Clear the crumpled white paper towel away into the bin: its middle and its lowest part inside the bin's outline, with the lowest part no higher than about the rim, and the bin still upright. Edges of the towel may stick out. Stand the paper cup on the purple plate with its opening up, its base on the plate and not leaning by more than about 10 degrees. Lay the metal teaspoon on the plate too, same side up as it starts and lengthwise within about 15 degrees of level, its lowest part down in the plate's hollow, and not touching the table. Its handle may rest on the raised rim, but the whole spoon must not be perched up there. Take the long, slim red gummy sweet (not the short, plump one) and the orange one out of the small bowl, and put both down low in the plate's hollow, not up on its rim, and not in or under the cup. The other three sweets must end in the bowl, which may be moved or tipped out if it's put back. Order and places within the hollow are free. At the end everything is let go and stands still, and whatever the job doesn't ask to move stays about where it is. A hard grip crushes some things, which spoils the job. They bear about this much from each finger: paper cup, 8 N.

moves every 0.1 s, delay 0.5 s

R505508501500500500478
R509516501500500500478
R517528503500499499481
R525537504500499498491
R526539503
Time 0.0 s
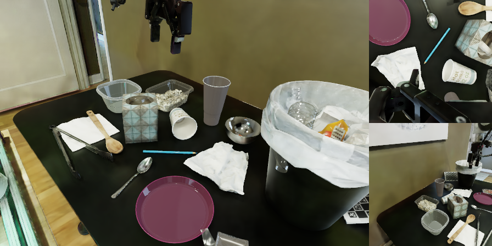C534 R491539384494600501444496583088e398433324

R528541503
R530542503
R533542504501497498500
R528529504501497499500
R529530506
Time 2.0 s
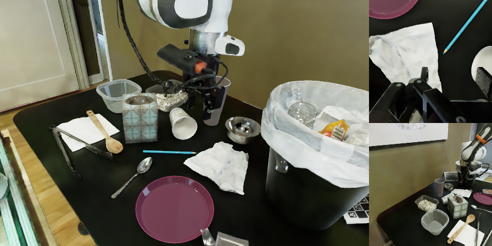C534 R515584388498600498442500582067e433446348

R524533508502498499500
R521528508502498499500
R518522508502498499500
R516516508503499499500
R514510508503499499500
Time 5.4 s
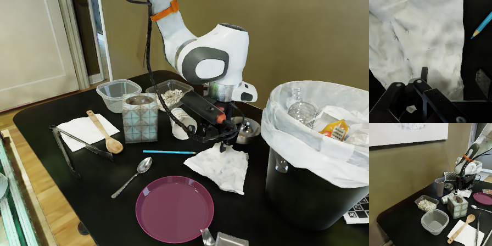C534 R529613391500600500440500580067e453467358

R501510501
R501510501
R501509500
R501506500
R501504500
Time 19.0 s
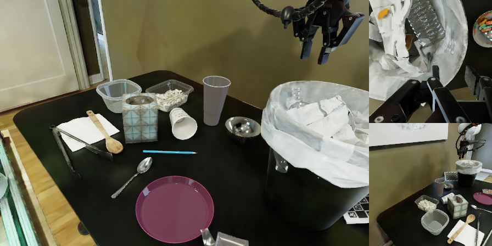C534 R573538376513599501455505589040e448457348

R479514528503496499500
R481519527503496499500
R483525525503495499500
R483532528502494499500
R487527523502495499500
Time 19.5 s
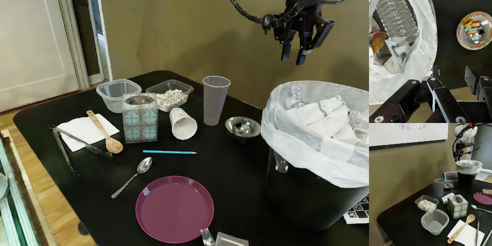C534 R568543388512599502450504587040e447456351

R489532521502495498500
R491536519502495498500
R491542519503494499500
R492534515502494499500
R493536515503494499500
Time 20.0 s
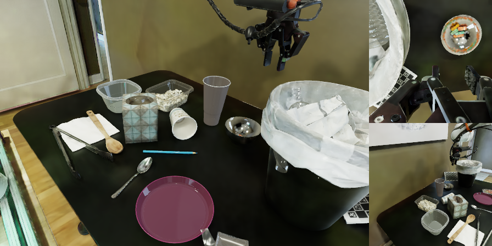C534 R562551398510599504446502584040e446457353

R493537515503493498500
R492542517503492499500
R493533514503493499500
R495536514503494499500
R497538513504494499500
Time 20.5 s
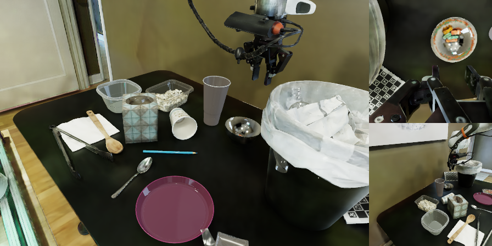C534 R559564404509600504443502582040e448461357

R498542514504494499500
R498534513504495499500
R501532512504496499500
R503527512505496498500
R505524512505497498500
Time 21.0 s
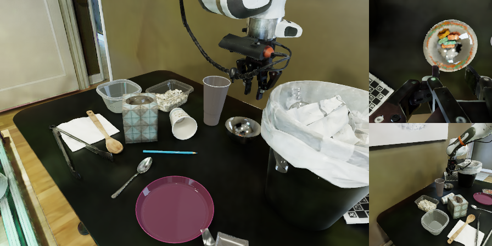C534 R557578408508600504439502579040e451466359

R505522511505497498500
R505519511505497499500
R505514510505497499500
R505510510505497499500
R505509510505498499500
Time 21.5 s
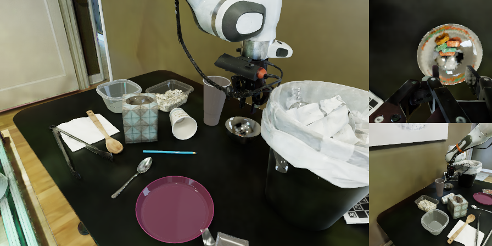C534 R556591409508600503437503577040e454472362

R504508510505498499500
R504509510506498499500
R504510509506498499500
R504507509506498499500
R504505508505498498500
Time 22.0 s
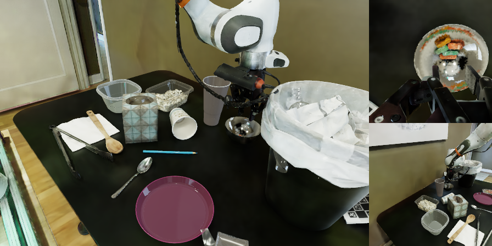C534 R556598410508600503436503577040e456476363

R504502508505498498500
R503500508505498499500
R502499508505498499500
R502499508505498499500
R501500506504498499500
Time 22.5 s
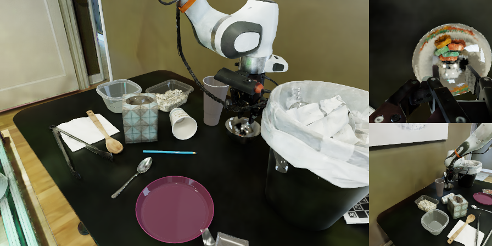C534 R556601410508600503436503577040e457478364

R500500503503499499500
hold
hold
R497500499
R497500499
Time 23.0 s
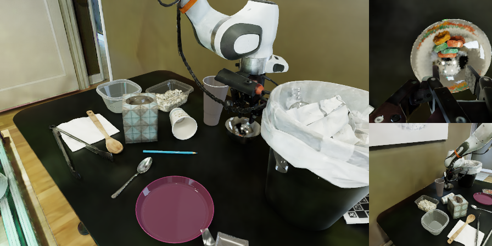C534 R557601412509599506435501576040e458478364

R497500499
R498499499
R498499499
R498498499
R499498499
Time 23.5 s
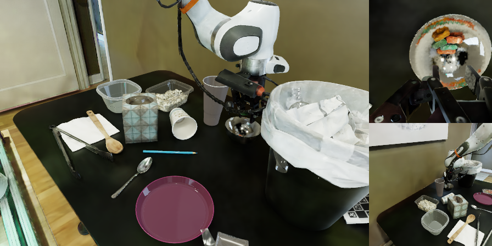C534 R558601413510599508435500576040e458479363

R499497500
R499497500
R499497500
R499498499
R498499499
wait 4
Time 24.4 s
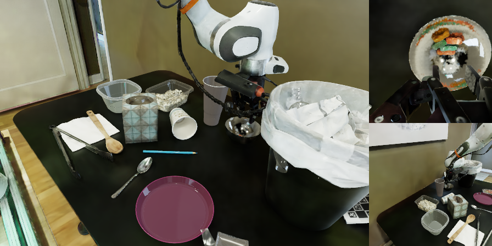C534 R558601413510599508435500576040e458478363

hold
hold
R501508501502500498500
R502516502504500495500
R502527503507500492500
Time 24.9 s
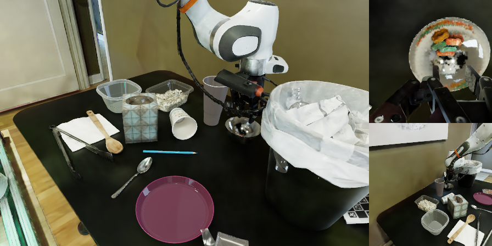C534 R557601412509599508435500576040e458478363

R501534504508499491500
R502536503508499491500
R503528502506499494500
R505524502505499496500
R507520503504499497500
R507518504504499497500
R507517504503500497500
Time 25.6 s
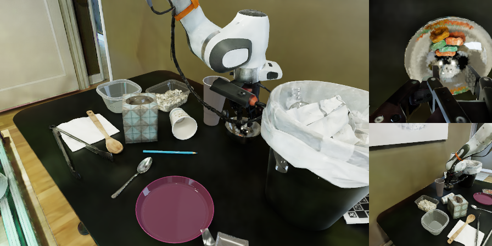C534 R557606413517598513435501576040e458478363

R507517504503500498500
R507517504
R507517505
R508516505
R509514505
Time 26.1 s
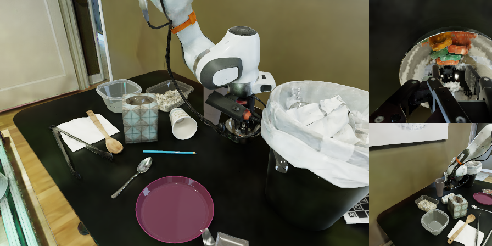C534 R557613413522596518435501576040e460482362

R510512505
R511509506
R511508506
R511508506
R511508506
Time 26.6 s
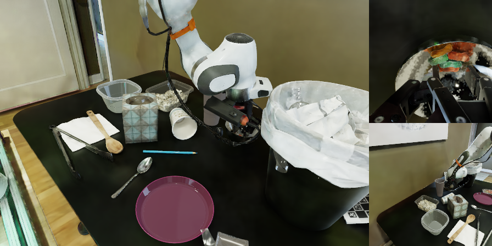C534 R556617413523596518435501576040e461484362

R510507505
R508505504
R506502503
R502500502
hold
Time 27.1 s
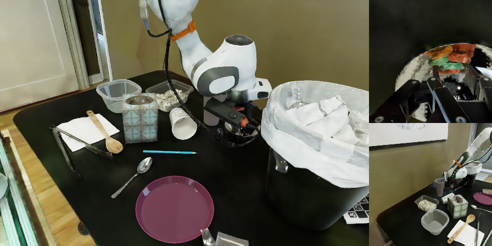C534 R556618414523596518435501576040e462485362

R498500500
R497500500
R497500500
R498500499
R498500499
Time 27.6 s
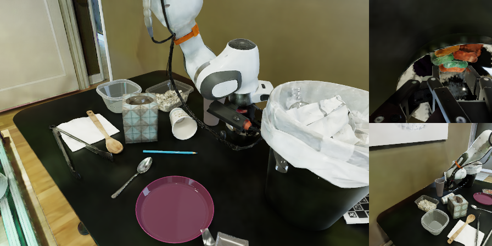C534 R559620415524595520435500576040e463488362

R498500499
R498500499
R498500499
R498500499
R498500499
R498500499
R498500499
R498500499
R498500499
R498500499
R496503499500500500494
R495506498500500500494
R494508498
R494511497
R494511496499500500494
R494511496499500500494
R494511497
R495510496
R495510496
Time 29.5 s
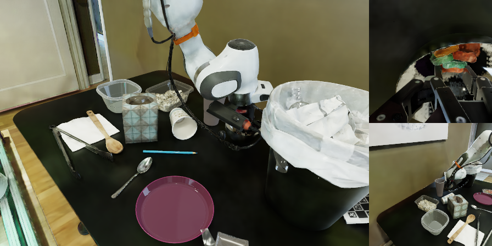C534 R559620415524595520435500576033e463488362

R495510496
R495510496
R495510496
R495510496
R495510496
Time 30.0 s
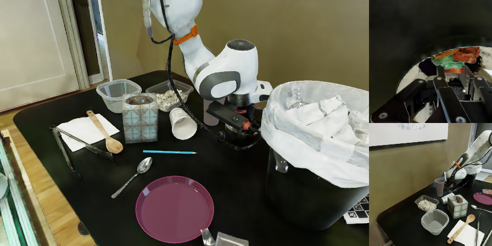C534 R559620415524595520435500576027e463488362

R495510496
R495510496
R498498498
R500486500
R500478499
R499469498
R497452494
R494438491
R483432479498499502500
R471432468497498503500
R462448459495496504500
R456463454495496505500
R455476452495495504500
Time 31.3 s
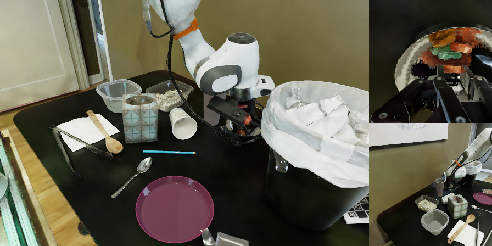C534 R559614416524595521434500576027e462484361

R456485452495495504500
R457488454495495504500
R459488457495495503500
R460488458496495502500
R461487459496494502500
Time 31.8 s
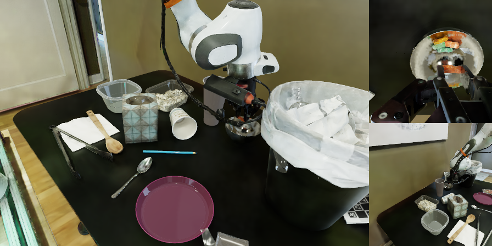C534 R552597408521596519432500573027e454467356

R462487459496494501500
R464486459496494501500
R464487460496494500500
R465487460496494500500
R465487460497495500500
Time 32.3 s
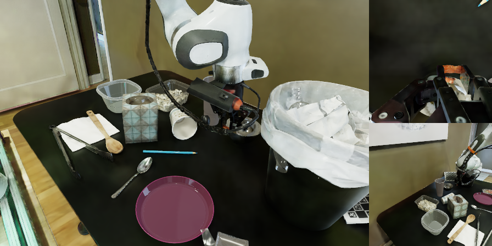C534 R537597393514598515428500569027e448457350

R466487460497495500500
R467487460497495500500
R467487461496494499500
R468487461496494499500
R468488461496494499500
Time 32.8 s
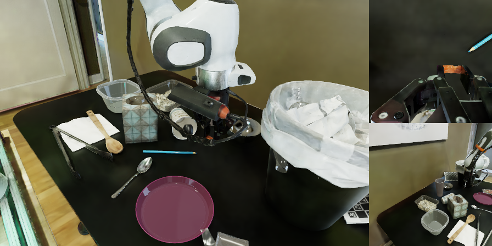C534 R524597380509599511424499565027e443451345

R469491460496494499500
R470494459496495499500
R470497459496495499500
R472504461496495499500
R474510463496495499500
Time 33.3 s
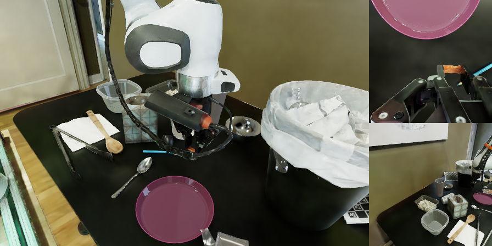C534 R509597366503600507420498560027e436445339

R476515465497495499500
R482522471498496499500
R489527477498497498500
R496530482499498498500
R501525489499499497500
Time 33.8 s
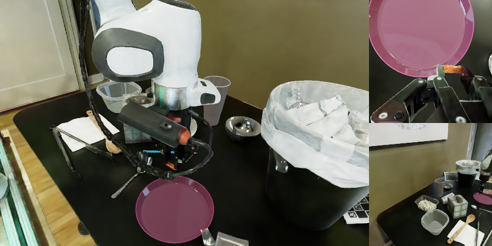C534 R497598353500600503417498555027e431442336

R505523493
R507520496
R509517498
R510515499
R512511500
